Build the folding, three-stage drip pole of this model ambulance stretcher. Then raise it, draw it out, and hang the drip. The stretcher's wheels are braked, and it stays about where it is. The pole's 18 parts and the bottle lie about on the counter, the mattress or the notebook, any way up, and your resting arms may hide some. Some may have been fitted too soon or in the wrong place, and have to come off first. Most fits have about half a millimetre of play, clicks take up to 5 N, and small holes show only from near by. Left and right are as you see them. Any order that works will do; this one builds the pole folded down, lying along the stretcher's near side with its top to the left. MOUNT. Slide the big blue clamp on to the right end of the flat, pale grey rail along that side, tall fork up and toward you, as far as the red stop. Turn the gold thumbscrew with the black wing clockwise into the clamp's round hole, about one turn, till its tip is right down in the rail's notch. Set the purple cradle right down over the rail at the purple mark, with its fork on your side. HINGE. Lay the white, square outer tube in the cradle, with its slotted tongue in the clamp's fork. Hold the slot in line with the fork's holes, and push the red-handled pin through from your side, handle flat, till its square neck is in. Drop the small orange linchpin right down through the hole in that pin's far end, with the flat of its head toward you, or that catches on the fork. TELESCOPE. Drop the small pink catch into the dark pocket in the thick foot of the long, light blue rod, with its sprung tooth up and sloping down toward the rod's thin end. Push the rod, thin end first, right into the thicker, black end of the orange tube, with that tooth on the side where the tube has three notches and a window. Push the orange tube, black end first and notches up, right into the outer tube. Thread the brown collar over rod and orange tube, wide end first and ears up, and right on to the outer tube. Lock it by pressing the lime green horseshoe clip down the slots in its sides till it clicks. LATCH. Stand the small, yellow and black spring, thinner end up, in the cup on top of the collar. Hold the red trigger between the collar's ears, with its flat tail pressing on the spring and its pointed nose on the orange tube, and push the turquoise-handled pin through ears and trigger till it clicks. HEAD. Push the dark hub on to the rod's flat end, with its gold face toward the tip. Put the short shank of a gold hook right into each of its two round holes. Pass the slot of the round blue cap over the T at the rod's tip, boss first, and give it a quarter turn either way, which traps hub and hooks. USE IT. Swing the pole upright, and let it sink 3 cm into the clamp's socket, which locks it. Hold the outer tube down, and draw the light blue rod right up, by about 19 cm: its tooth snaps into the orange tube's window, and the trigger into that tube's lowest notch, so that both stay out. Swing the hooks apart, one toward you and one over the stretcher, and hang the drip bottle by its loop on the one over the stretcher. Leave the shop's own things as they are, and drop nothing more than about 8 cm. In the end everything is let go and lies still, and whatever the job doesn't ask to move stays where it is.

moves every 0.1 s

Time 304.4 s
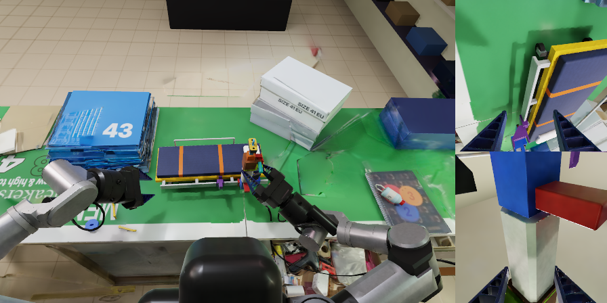C554 R522678367424481563436501423047e613652291 L447695353536583543476464590050e383637267

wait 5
R508502493 L493505498499491498500
R516504487 L486510497498482496500
R519506487 L480517493497474494500
R515505488 L477520491496469493500
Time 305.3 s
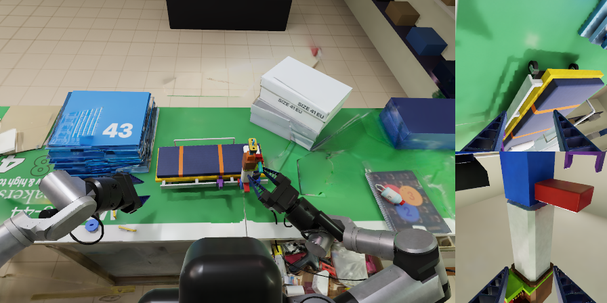C554 R527679363424481563436501423047e615652288 L441698353529582549452468582050e382638262

R508503493 L476522489495467493490
R503502498 L476521490495467493490
L475521490495468493488
L475521490496468493493
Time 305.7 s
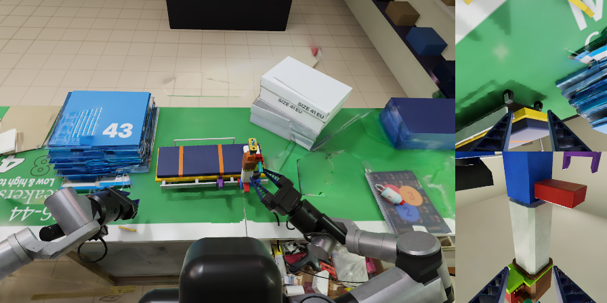C554 R529680361424481563436501423047e616651286 L428707349509584554412481544036e381639257

L475522490496467493490
L475522489495467493493
L475521490495468493491
L475521491495468493494
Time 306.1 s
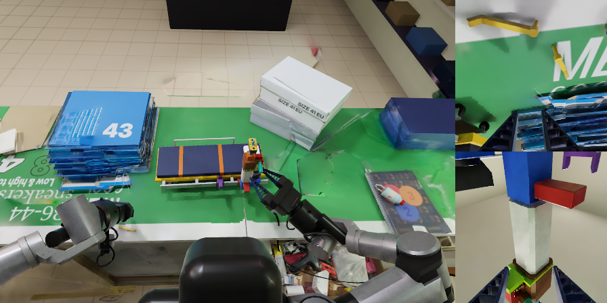C554 R529680361424481563436501423047e616651286 L417715345493587549400494497025e381640259

L478519491495471494500
L479516493496474495500
L484512496497481496500
L488509497498486497500
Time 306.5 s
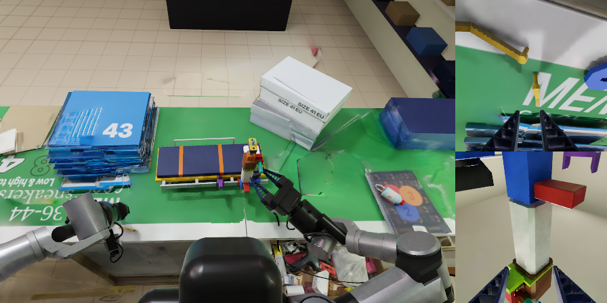C554 R529680361424481563436501423047e616651286 L410721343484590541407500464023e381640263

L493505498499492499500
L497502499
hold
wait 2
L498508503
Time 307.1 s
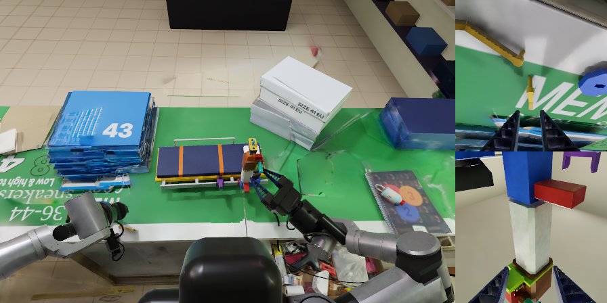C554 R529680361424481563436501423047e616651286 L409722343482590540408500460023e382640264

L497514506
L498515505500501500500
L498512504
L499507501
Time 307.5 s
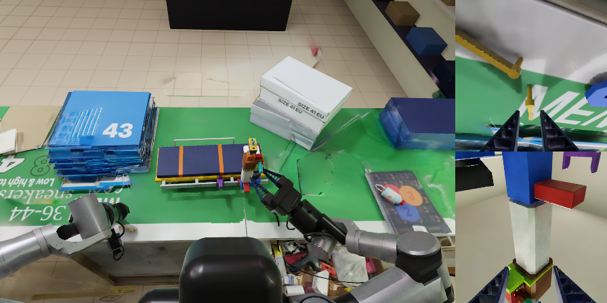C554 R529680361424481563436501423047e616651286 L408727344483590540408500461023e382641266

L499505502
L499505503
L499506503
L499506502
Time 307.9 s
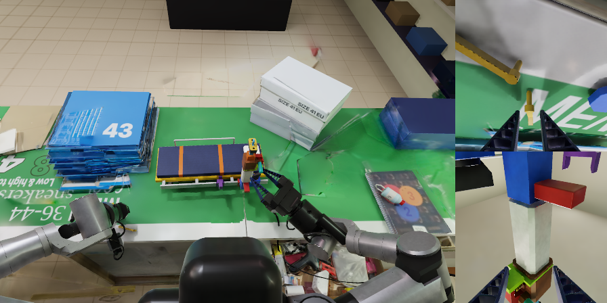C554 R529680361424481563436501423047e616651286 L407729345483590540408499461023e382642267

L499506502
L499506502
L500504502
L500502501500500499477
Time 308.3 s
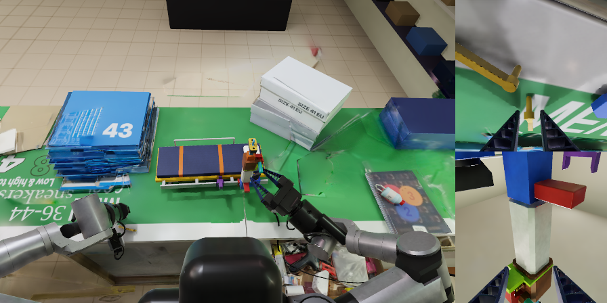C554 R529680361424481563436501423047e616651286 L407731346483590540408500461017e382642269

L500501501500500499477
L499501500500500500490
hold
hold
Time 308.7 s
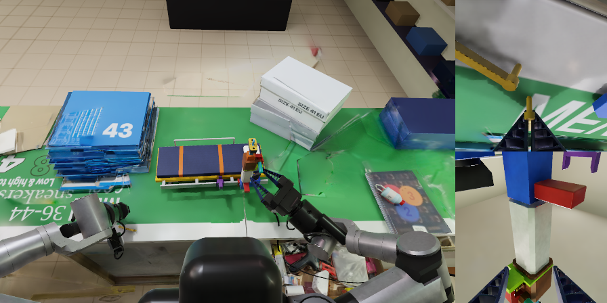C554 R529680361424481563436501423047e616651285 L407731346483590541408500461005e382642268

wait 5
R504503491505499495500 L501486500
R507505482509498490500 L501472501501501500496
R516500478514497483500 L508453511505508500496
R520493475519495478500 L514444515506513500496
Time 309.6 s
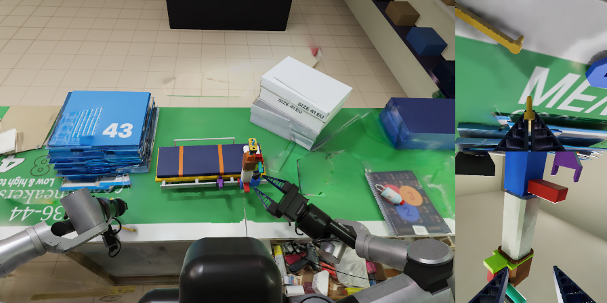C554 R531681354419485557441519422047e618649281 L408722346485590541406500465005e382640264

R523480481522494476500 L524439519507514500496
R523472486522494476500 L531439520507514500496
R521463494523493477500 L540442519507515500496
R519460498523492477500 L544445518507514500496
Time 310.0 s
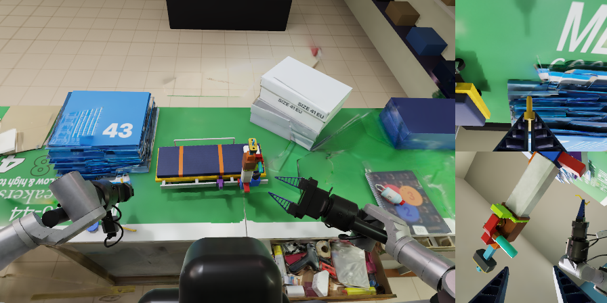C554 R540670346410501543468564430047e621642264 L423697354496586551401502489005e383637265

R516459503524492477500 L550450516506513501496
R515459505525492478500 L552452516506511501496
R510464507524491479500 L555455514505511500496e518494535
R507469509524490479500 L556456513505511500496e521495536
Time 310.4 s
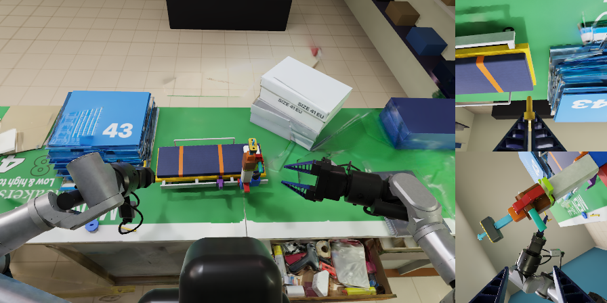C554 R545657348407518533501589454047e620639264 L444679359504582557400501505005e390632277

R501478510524489479500 L559461512504510499496
R498484512525490480500 L559462512505509499496
R493494511523491482500 L555465511504508499496
R491501509520492484500 L550469509504508500496
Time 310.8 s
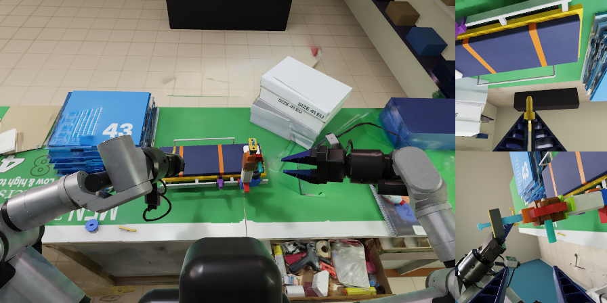C554 R544654352411535529532594487047e618637271 L467666364512580559402501518005e402628290

R491505506515493488500 L540475507503506500496
R492504504511495492500 L532479505502504500496
R496501502505498496500 L522485504502503500496
R498498500 L515489502
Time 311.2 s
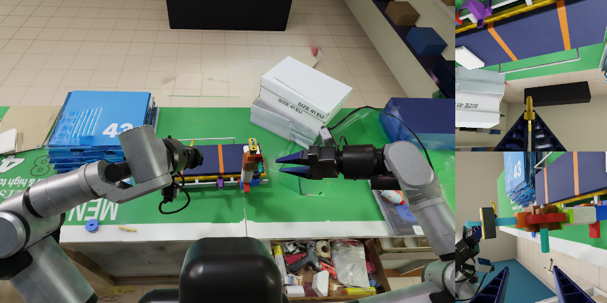C554 R542656353413540528542591500047e616636274 L479660366515578560403501524005e411625296

R499498500 L518488503501502500496
L525485503502503500496
L534481504502505499496
L540478506503505499496
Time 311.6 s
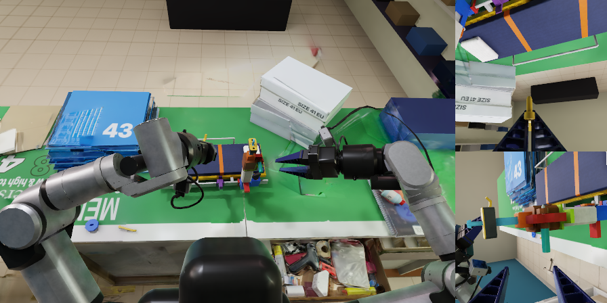C554 R542656353413540528542591500047e616636274 L490655368518577561404500528005e420623299

L550475507503506499496
L557472507503507500496e551494512
L557472507503506500496e554495509
L555474507502505499496
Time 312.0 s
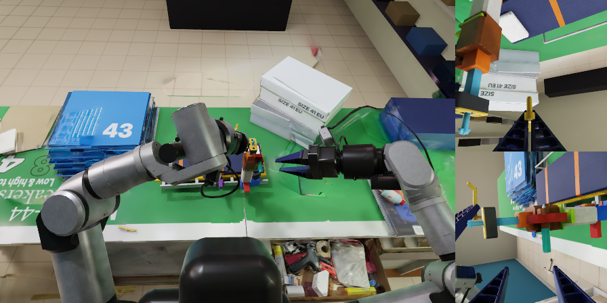C554 R542656353413540529542591500047e616636274 L510647371523576561407498537005e437621304

L544479506502504499496
L536483504502503499496
L522494502
L513503500
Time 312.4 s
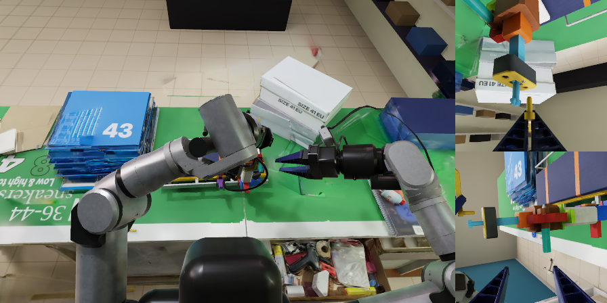C554 R542656353413540529542591500047e616636274 L525642372526574562409498541005e452621304

L504503501
L502501500
L501498499
L501498499
L501498499
L501498499
L501499499
hold
L502500498502503500496
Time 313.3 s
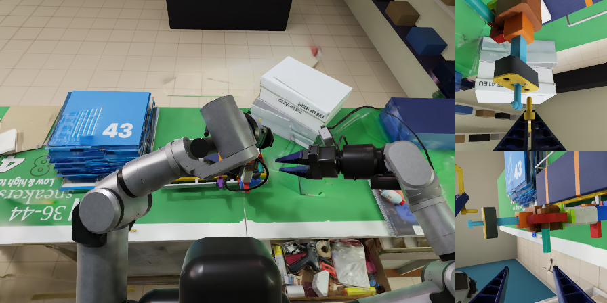C554 R542656353413540529542591500047e616636274 L526643373526574562409498541005e452622305

L503501497503505500496
L501502498502503500496
hold
L500503500
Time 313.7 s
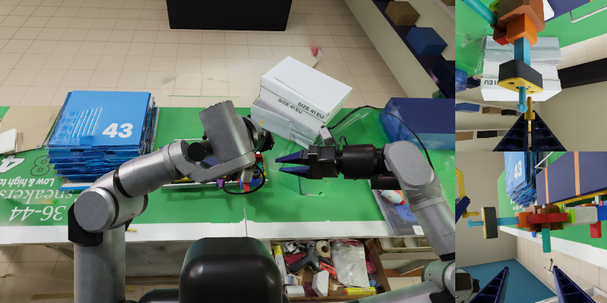C554 R542656353413540529542591500047e616636274 L527643372529572563410497544005e450622305

L499505500
L499505500
L499505501
L499506501
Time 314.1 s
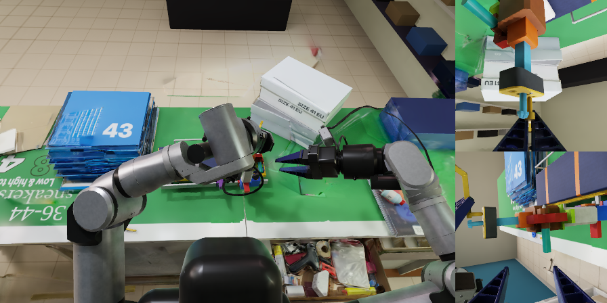C554 R542656353413540529542591500047e616636274 L527644372529572563411497545005e449623306

L499505501
L499505500
L499505500
L499505500
L499505501
L499505501
L498504500
L498504500
L499504500
L499504500
L499504500
L499504500
L499504500
L499502500
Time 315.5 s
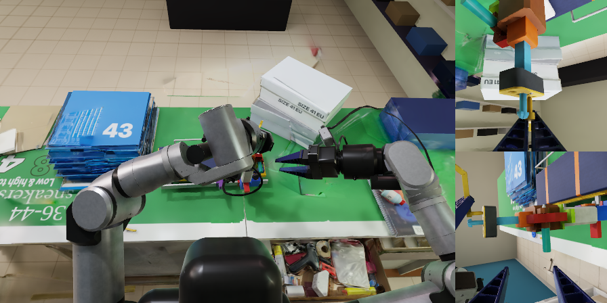C554 R542656353413540529542591501047e616636274 L527644372529571564410497544005e449623306

L499500500
L499498500
L500496499
L500497500
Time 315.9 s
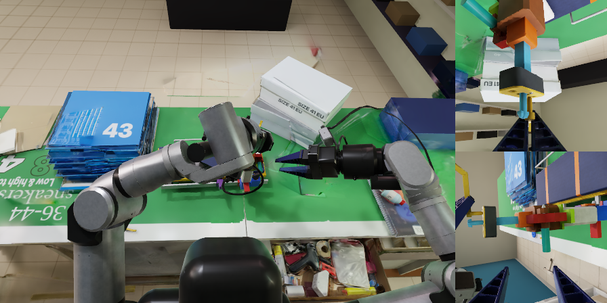C554 R542656353413540529542591501047e616636274 L526644372529572563410497544005e449623306

L500497500
L500497500
L500497500
L500497500
hold
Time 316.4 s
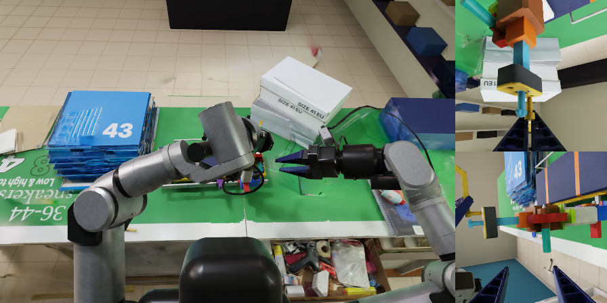C554 R542656353413540529542591501047e616636274 L526644372529572563410497544005e450622305

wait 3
L499499499500499499496
L498499498501498499496
hold
hold
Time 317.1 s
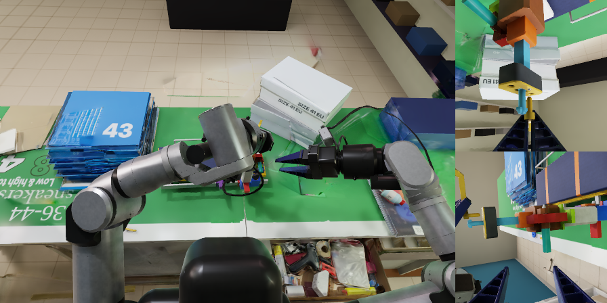C554 R542656353413540529542591501047e616636274 L526643372528571564410497543005e449622305

L500503500
L500506500
L500505500
L500502501
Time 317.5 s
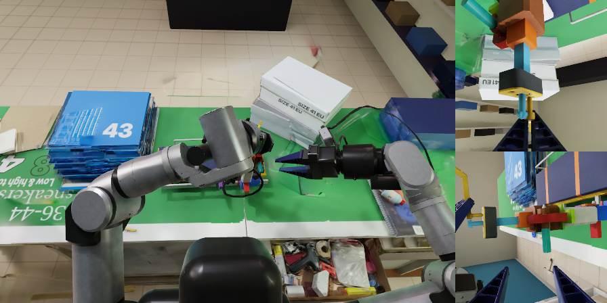C554 R542656353413540529542591501047e616636274 L526644371528571564410497543005e449622306

hold
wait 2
L500502502
L500501502
L501501502
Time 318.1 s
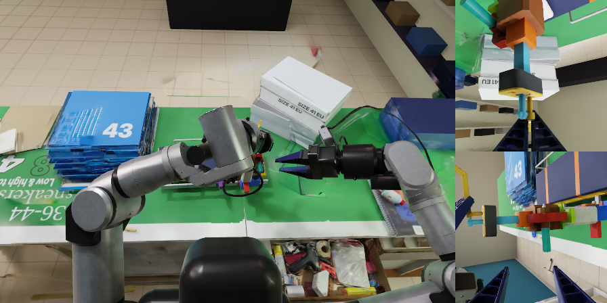C554 R542656353413540529542591501047e616636274 L526644372528571564410497543005e449623306

L501501501
hold
L500501499
L500504499
L500506500
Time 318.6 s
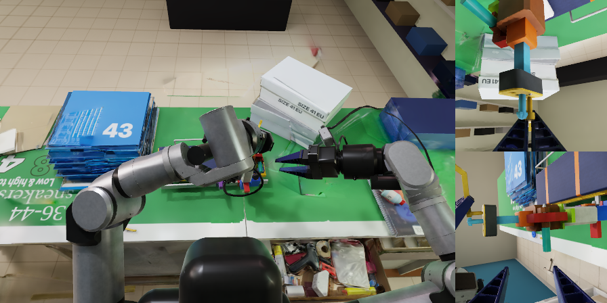C554 R542656353413540529542591501047e616636274 L526644372529571565410497543005e449623306

L499506500
L499506500
L499505499
L499505499
L499506500
L499506500
L499505499
L499505499
L499505499
L499506499
L499506499
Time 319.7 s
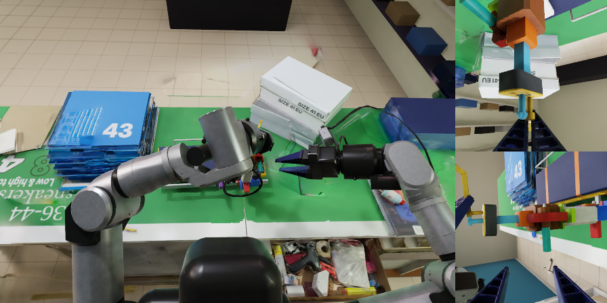C554 R542656353413540529542591501047e616636274 L526644372529570565410498543005e448623306

L499505500
L499505500
L499505500
L500503499
L500500500
L499498499
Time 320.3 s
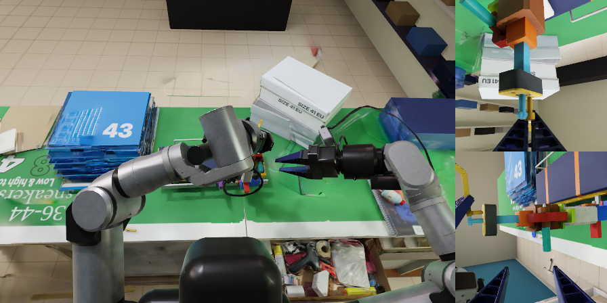C554 R542656353413540529542591501047e616636274 L526644372529571564410497543005e449623306

L499496500
L500496500
L501497500
L501497500
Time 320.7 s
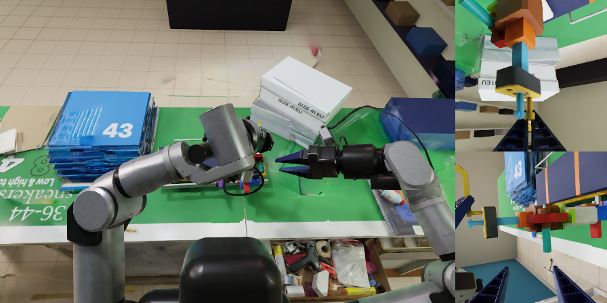C554 R542656353413540529542591501047e616636274 L526644372528572564410497543005e449622305

L500497500
L500497500
L500497500
L500497500
L500498500
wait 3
L500499500
hold
L500501500
L500504500
L500504500
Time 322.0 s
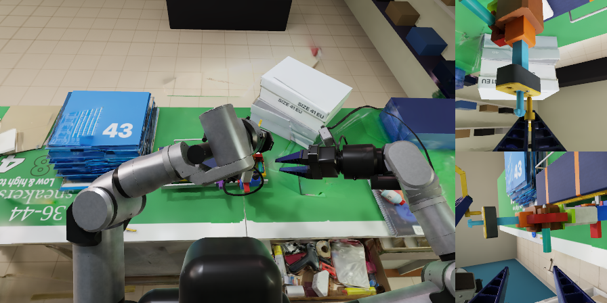C554 R542656353413540529542591501047e616636274 L526644372528571564410497543005e449622305

L500503500
hold
L501502500
hold
L501501499
L502501499
L501500499
L500500500
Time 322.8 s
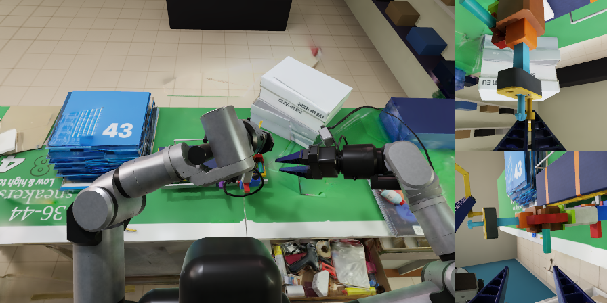C554 R542656353413540529542591501047e616636274 L526645372528571564410497543005e449623306

L500502501
L500505501
L500504500
hold
hold
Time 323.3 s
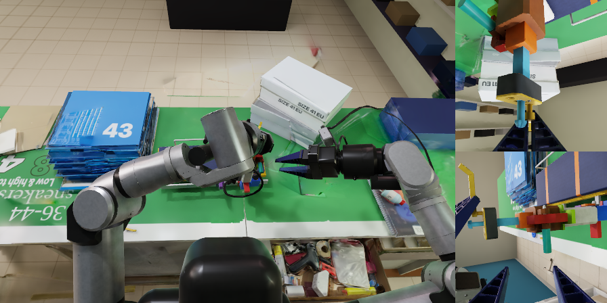C554 R542656353413540529542591501047e616636274 L527646372528571564410497543005e449623306

hold
L500502500
L500504500
L500505500
L500503500
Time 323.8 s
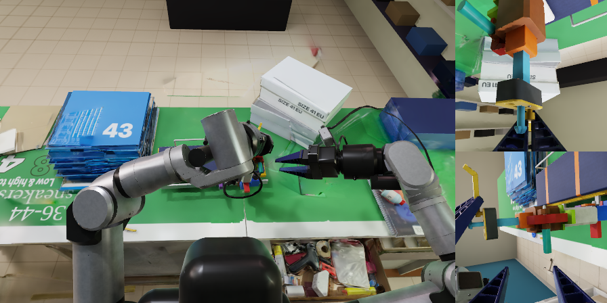C554 R542656353413540529542591501047e616636274 L527647372528571564410497543005e448623306

hold
L500500501500500500514
L500500501500500500514
L500501500500500500511
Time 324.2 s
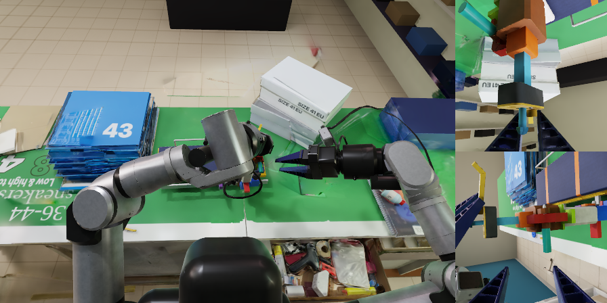C554 R542656353413540529542591501047e616636274 L527647372528571564410497543017e448624306

L499501500
hold
hold
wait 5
L498488496
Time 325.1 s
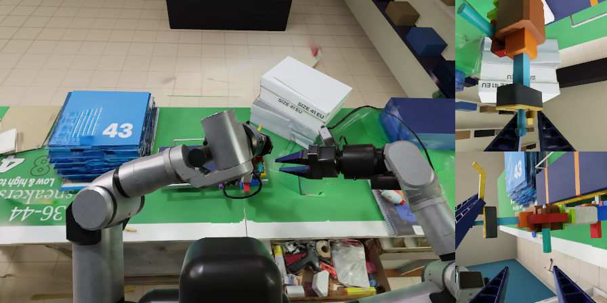C554 R542656353413540529542591501047e616636274 L526647372528572564410497543018e448623306

L496477492
L493472489496498495500
L489476487492497491500
L478480484485493484500
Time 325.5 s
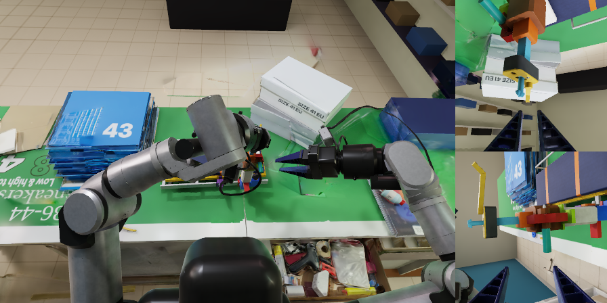C554 R542656353413540529542591501047e616636274 L522638367533574558409509539018e445621304

L471482480480490479500
L461489481478487477500
L457495479478486477500
L450504478480484479500
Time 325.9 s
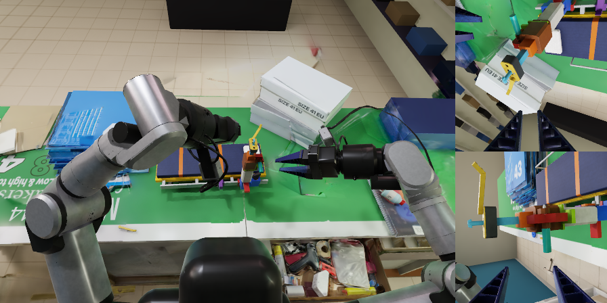C554 R542656353413540529542591501047e616636274 L506634358548576543413548511018e427623302

L446510477481483480500e433513480
L443518478482482482500e431515470
L440524480484481485500
L443530481485481488500
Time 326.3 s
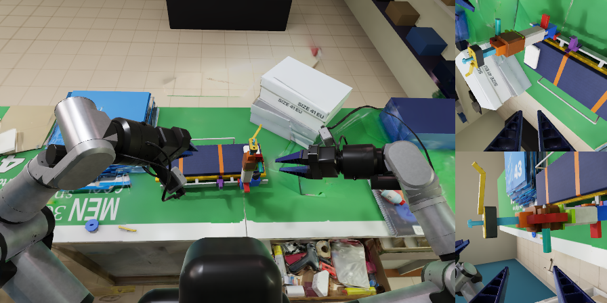C554 R542656353413540529542591501047e616636274 L485640350557573538429567479018e403628292

L444531482487482490500
L446535483488483492500
L446538484488482494500
L448541485488483496500
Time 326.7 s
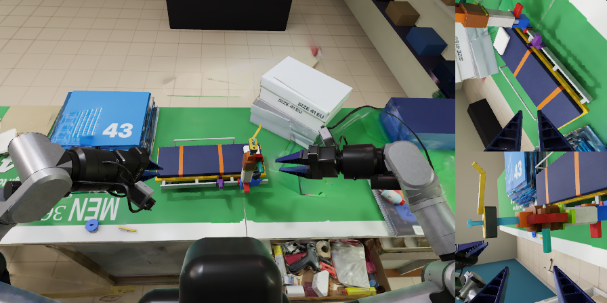C554 R542656353413540529542591501047e616636274 L460655343555573540450568447018e386635269

L449544486488484498500
L451547487488485499500
L453548487488486500500
L455551487487487502500
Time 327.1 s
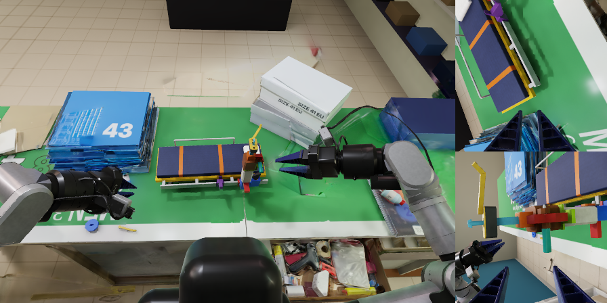C554 R542656353413540529542591501047e616636274 L442672338549578540463560429018e382635253

L457552488486487503500
L461555489485489503500
L463557490485490504500
L469556491484491504500
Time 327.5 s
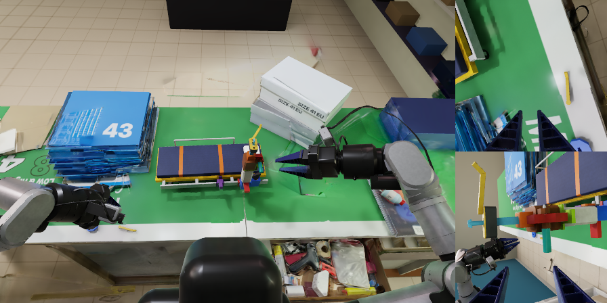C554 R542656353413540529542591501047e616636274 L424697333538588528474539412018e382636250

L474555492484492504500
L482548494485494504500
L487541495486495503500
L493529497490497502500
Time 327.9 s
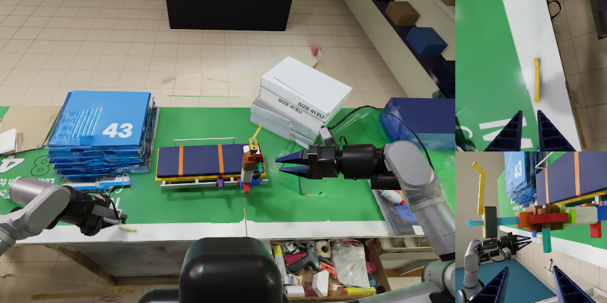C554 R542656353413540529542591501047e616636274 L417714331532594514480521404018e381639258

L495521498493498502500
L498510500496499501500
L499503500
hold
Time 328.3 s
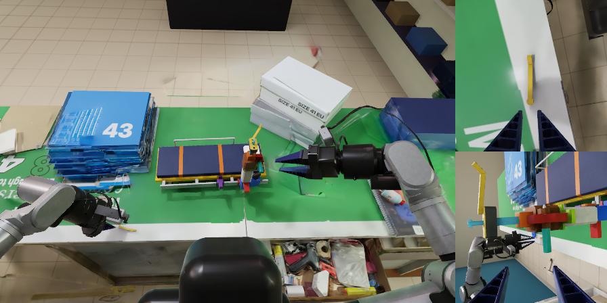C554 R542656353413540529542591501047e616636274 L416719331530595508481514403018e381641262

hold
hold
L502507501
L504513501500501500500
L505515500
